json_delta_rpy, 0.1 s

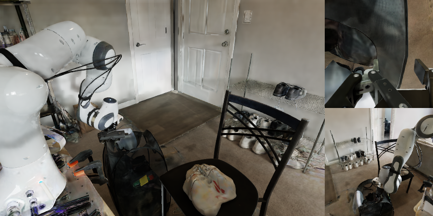R 405 401 -165, -2 26 -96, -91 40 13, 57. Camera 8 -570 567, 59 67 -44, 74 -67 -3

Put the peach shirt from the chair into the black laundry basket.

{"arm": {"position": {"x": 8.2, "y": -19.1, "z": 14.8}, "rotation": {"roll": -0.5, "pitch": 0.2, "yaw": -2.5}, "grip": 1.00}}
